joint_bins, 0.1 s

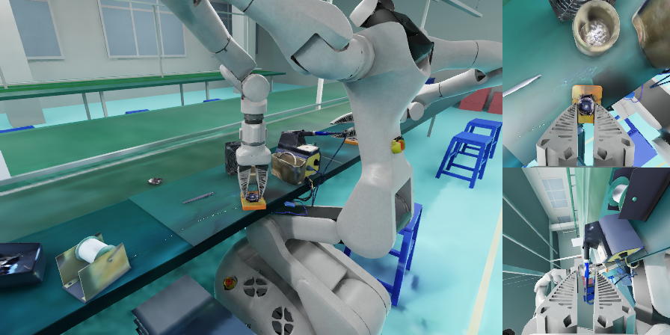R joints -163 -35 58 -129 117 -66 40, 153 -182 188, 47 87 -14, -22 -4 -97, 40. L joints -70 47 159 -150 -142 31 41, 229 186 31, 0 0 -100, -62 -79 0, 39. Camera -287 745 462, 62 -67 -40, -73 -69 1

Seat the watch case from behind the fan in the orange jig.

128 128 128 128 128 128 128 87 129 128 128 128 128 128 128 71
